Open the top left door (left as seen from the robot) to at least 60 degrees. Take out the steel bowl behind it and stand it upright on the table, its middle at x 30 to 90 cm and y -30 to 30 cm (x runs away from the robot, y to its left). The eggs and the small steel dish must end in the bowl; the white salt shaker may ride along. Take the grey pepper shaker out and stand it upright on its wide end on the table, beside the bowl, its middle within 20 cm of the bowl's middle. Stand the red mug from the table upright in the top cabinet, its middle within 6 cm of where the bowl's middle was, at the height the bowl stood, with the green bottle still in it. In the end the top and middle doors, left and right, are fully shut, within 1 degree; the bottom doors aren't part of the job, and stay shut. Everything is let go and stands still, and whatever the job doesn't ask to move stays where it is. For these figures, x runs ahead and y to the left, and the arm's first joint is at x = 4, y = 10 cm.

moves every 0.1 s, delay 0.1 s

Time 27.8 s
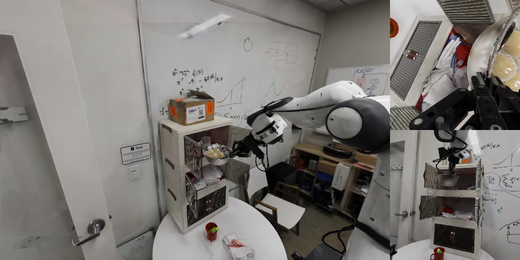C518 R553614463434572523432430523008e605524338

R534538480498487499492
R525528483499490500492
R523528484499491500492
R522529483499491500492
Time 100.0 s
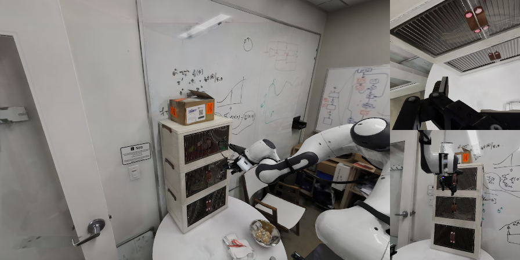C518 R545643464445574539583542537088e651554366

R498499501
R498499501
R498499501
hold
hold
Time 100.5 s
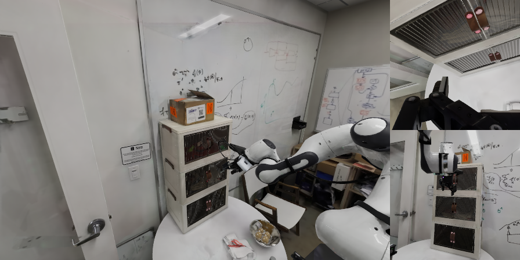C518 R545643465445574539583542537088e651554366

hold
hold
hold
hold
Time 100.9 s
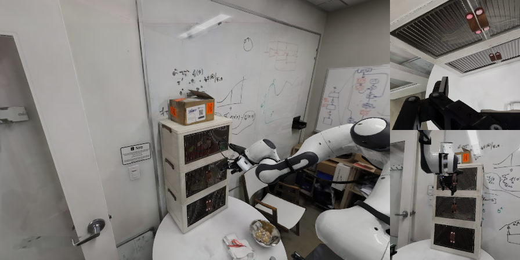C518 R544643465445573539583543537088e651554366

hold
hold
hold
hold
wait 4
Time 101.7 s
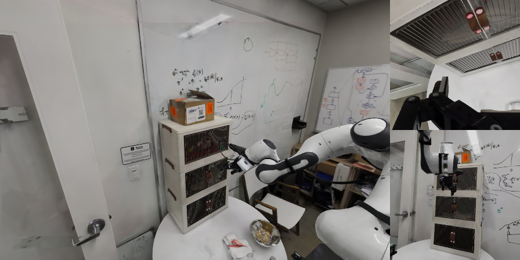C518 R544643464444573539583543536088e651554366

done
